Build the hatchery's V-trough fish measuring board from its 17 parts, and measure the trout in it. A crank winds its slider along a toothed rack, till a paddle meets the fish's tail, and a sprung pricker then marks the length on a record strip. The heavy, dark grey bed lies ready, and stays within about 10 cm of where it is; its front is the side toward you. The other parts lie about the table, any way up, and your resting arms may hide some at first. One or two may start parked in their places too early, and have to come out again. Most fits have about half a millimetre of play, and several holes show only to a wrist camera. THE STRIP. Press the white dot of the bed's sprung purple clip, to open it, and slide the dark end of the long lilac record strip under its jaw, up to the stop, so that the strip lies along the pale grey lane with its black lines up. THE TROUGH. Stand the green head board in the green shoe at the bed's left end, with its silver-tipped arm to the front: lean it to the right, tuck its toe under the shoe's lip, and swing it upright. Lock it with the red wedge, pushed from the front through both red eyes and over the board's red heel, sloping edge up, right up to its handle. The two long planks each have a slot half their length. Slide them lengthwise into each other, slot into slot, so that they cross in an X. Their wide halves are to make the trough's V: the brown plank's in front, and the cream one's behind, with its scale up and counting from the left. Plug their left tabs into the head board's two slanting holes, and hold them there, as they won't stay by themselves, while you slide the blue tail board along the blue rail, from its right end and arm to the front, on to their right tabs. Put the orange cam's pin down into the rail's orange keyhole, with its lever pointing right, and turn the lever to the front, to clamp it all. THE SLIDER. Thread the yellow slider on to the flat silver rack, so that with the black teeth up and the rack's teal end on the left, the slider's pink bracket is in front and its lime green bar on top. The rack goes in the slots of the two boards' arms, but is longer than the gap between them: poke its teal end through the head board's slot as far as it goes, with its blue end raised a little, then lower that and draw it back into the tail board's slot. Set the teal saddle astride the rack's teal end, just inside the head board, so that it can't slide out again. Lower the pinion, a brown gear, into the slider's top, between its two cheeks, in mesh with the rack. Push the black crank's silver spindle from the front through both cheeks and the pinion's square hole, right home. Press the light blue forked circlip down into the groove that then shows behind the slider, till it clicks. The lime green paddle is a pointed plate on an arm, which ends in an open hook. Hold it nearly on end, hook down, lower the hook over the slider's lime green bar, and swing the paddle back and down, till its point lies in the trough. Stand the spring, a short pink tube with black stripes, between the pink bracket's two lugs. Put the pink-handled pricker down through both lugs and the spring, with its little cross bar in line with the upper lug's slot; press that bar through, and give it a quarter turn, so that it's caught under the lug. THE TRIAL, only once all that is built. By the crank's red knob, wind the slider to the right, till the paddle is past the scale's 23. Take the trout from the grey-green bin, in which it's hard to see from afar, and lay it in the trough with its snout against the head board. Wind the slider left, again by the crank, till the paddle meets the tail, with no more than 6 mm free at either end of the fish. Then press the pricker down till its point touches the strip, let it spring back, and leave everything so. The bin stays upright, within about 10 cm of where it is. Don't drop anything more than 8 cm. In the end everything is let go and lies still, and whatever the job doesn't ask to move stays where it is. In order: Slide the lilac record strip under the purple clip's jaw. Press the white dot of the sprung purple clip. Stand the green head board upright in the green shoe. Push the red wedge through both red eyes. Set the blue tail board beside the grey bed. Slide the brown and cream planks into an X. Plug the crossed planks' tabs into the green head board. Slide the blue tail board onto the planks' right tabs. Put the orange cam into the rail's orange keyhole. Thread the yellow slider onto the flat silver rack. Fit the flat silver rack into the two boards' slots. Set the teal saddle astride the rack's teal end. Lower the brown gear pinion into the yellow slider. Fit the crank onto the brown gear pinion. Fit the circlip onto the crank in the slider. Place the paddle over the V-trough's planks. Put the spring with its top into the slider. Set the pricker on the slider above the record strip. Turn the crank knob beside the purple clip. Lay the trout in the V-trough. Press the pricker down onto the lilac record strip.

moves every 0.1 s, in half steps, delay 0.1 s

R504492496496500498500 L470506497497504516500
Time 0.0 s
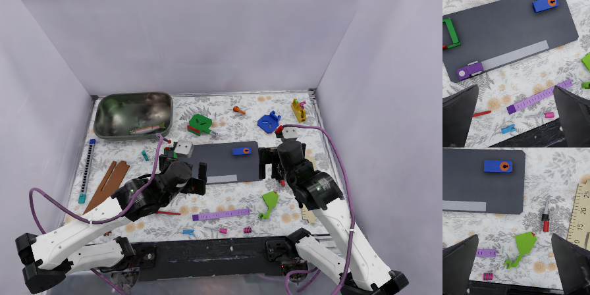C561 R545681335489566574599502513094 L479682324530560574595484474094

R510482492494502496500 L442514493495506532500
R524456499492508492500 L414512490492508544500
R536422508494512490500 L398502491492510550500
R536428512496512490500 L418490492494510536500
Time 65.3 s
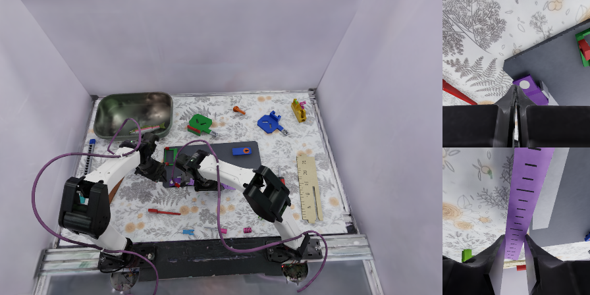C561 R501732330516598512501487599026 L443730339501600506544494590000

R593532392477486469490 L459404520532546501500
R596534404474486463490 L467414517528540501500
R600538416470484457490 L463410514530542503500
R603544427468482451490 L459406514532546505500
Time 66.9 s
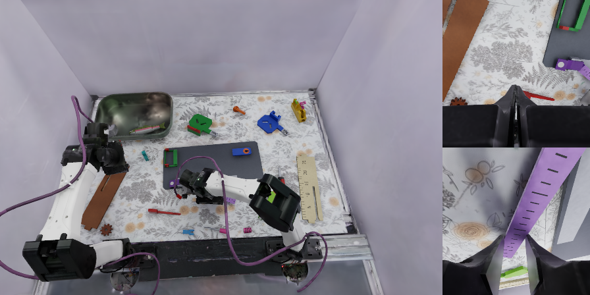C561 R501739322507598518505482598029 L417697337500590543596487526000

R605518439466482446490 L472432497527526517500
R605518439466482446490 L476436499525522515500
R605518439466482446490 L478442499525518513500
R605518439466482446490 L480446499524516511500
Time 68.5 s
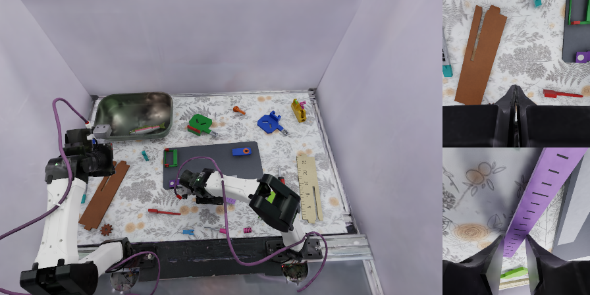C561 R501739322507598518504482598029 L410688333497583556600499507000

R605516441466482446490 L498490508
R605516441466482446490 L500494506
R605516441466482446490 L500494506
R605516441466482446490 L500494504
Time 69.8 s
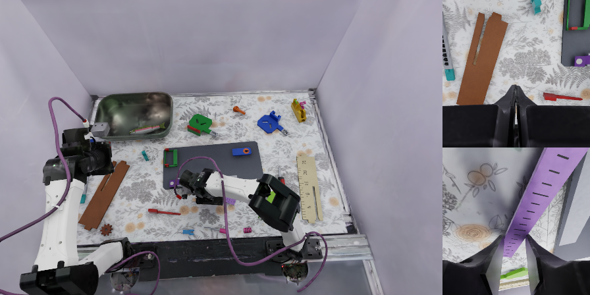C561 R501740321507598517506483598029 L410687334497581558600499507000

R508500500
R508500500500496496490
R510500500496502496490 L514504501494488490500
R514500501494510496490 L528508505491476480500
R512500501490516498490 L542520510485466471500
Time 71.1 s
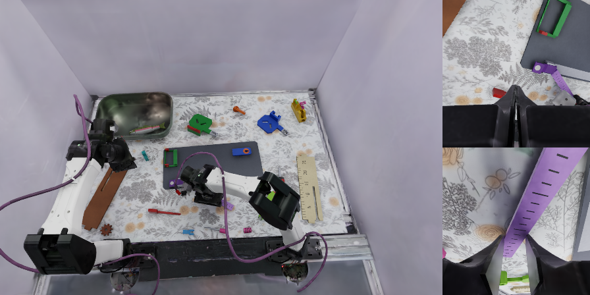C561 R499739317502600503518497598029 L425697341505591541585475545000

R526500537498540494490 L552564492469446483500
R526500537500536490490 L553570488467444486500
R526500537505530488490 L549574486466444488500
R528502537507526488490 L547578484466442492500
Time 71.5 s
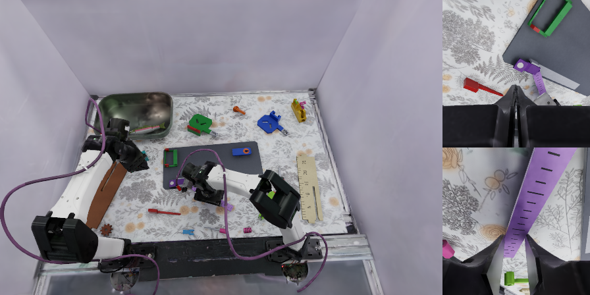C561 R498739317500600498525502597028 L434704342507595531570473566000

R528502537509524488490 L543578482468442497500
R528502537509524488490 L541578480468442499500
R526502535509520488490 L539580478468442503500
R523502527509514488490 L533578475470444505500
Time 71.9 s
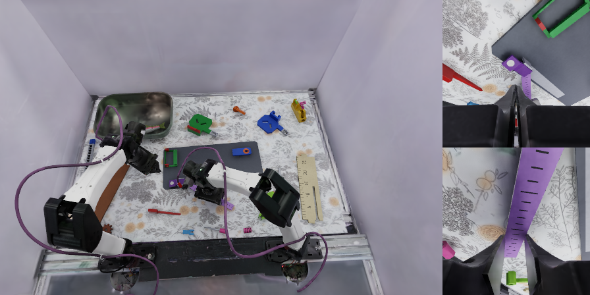C561 R499739319500600498531502595026 L442713342507598519551481584000

R519500517506508490475 L525572475474448507500
R516498511506504490476 L517564473478454509500
R514498507504502492476 L507546476482466509500
R510498504504502494490 L501542474483476511500
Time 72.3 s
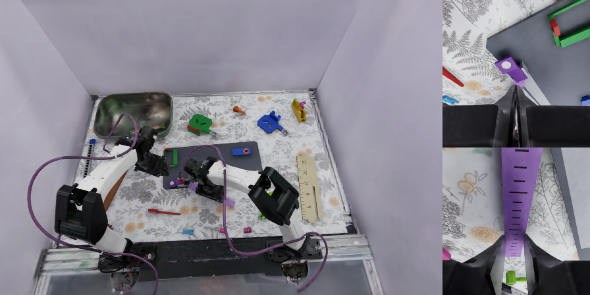C561 R500739321502600500535499594024 L448721341505599510531489594000

R508500502 L497542470485484511500
R508500502 L497542468485488511500
R508500500 L498542464483490513500
R506500500 L496540466483492513500
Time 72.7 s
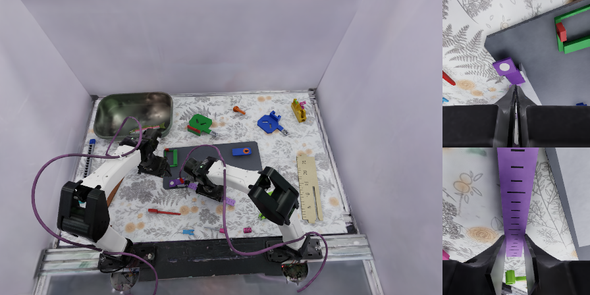C561 R500739322503600501536498593024 L449724341504600507523492597000

R506500500 L496540464483492513500
R506500498 L494538464485492513500
R506500498 L492534464485494511500
R504500498 L488530465487496511500
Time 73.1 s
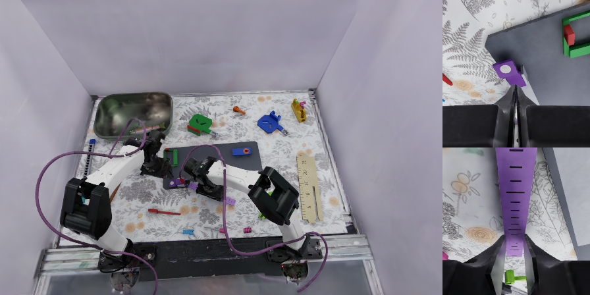C561 R501739322503600502536497593024 L451726341503600505520495598000

R504500498 L485526467487498511500
R504500496 L485524467489498512500
R504500496 L485524467487498511500
R504500496 L485524467489498512500
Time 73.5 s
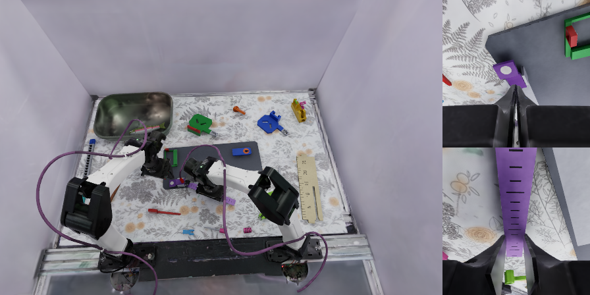C561 R501739322503600502536497593024 L451727340503600504519495598000

R504500496 L487520471490500510500
R504500496 L491512478492500508500
R504500496 L495504488496500506500
R504500496 L496502492
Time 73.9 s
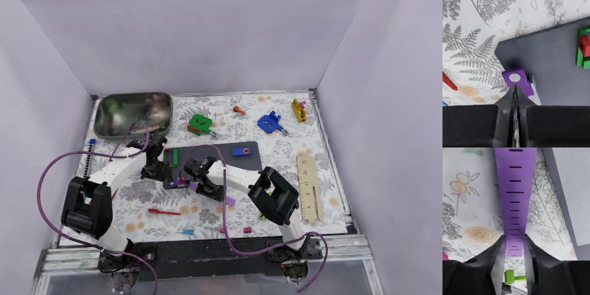C561 R501739322503600502536497593024 L450730338499600501519499598000

R504500496 L498500494
R504500498 L498500496
R504500498
R504500498
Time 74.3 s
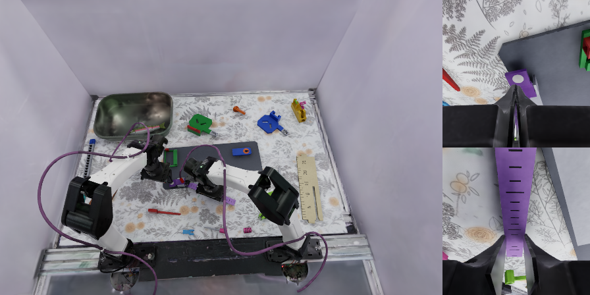C561 R501739322504600502536497593024 L449730337498600500519500598000

R504500496
R504500496
R504500496
R504500496 L502506504500500498500
R502500496 L502512508500498496500
R502500498 L502520508
R502500498 L504526510
L504526510
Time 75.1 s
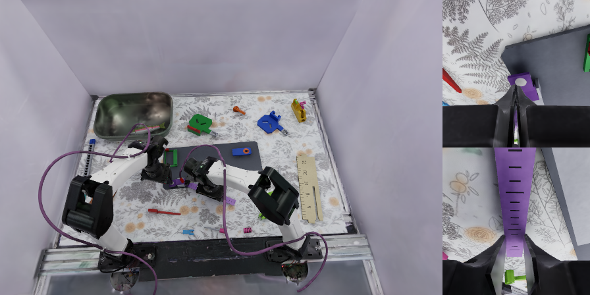C561 R501739322504600502536497593024 L449732336497600499519502598000

L506524510
R506498500496492500490 L505514512504500494500
R498498504496484504490 L506512510
R493498518498476506490 L506508510
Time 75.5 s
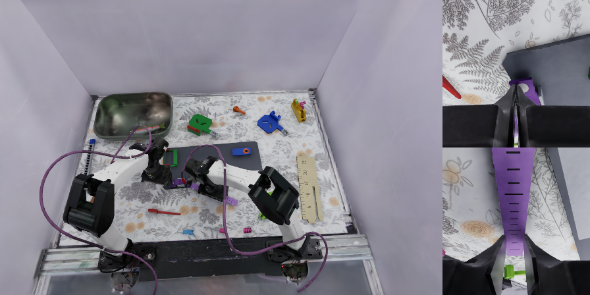C561 R504739322508600501536497593024 L449734336497600498519502598000

R489498530500470508490 L506508510
R486500537500466508490 L506508508
R482500543502464510490 L506508508
R478500545502462510490 L504508508
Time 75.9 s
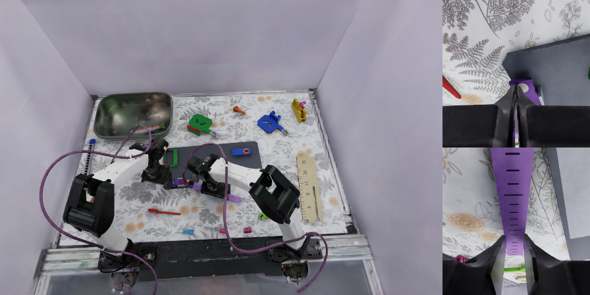C561 R506739324509600499528498596024 L449734336497600498519502598000

R472502549502462510490 L504506510
R468502551501462512490 L504504510
R464504550501462512490 L504502508
R460504544501462514490 L504502508
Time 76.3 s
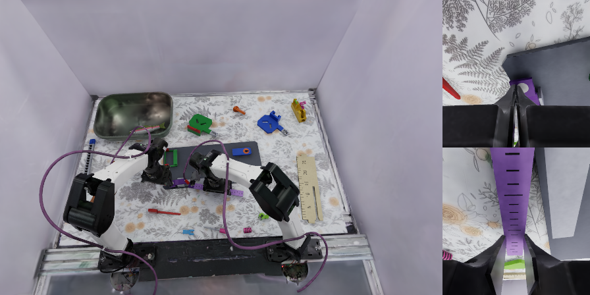C561 R508738328511599499515499599024 L449735336498600498518502598000

R454506542501462514490 L504502508
R452506540501464514490 L504502508
R454506544501466514490 L504502508
R456506546501468516490 L504502508
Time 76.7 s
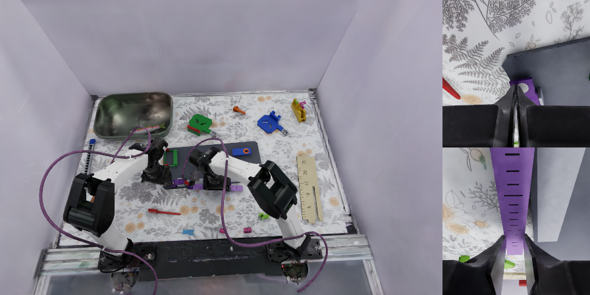C561 R508738332511599499502500600024 L449735336498600498518503598000

R456506546503470516490 L504502508
R456504540503474516490 L504502508
R454506536503480516490 L504502508
R452506536503484518490 L504502508
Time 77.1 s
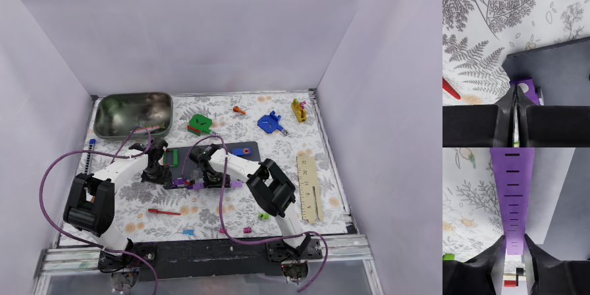C561 R508738335510599499493501600024 L449735336498600498518503598000

R452506534505488518490 L504502508
R452506534505490518490 L504502508
R452508534505492518490 L504502508
R452508534505492518490 L504502508
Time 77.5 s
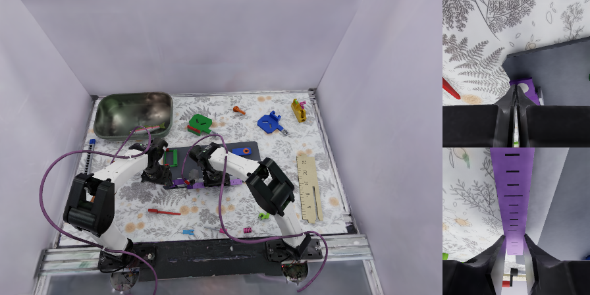C561 R508739337510599499490502599024 L449735336498600498518503598000

R455506530505492518490 L504502508
R455506526505492518490 L504502508
R455506524505494518490 L504502508
R455506524505494518490 L504502510
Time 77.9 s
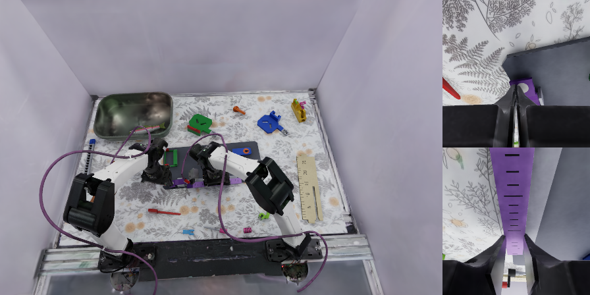C561 R507739338510600499489502599024 L449735336498600498518503598000

R455504524505494518490 L504502508
R459504522505494516490 L504502508
R463502516505496514490 L504502508
R471500511503496512490 L504502508
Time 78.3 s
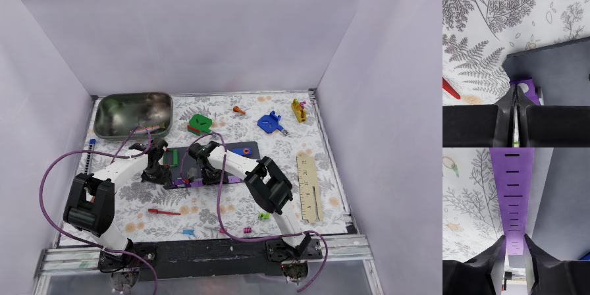C561 R505740340508600500487501599024 L449735336498600498518503598000

R482498507502498508490 L504502508
R482498505502498508490 L504502508
R482498505502500508490 L504502508
R482498503502500508490 L504502508
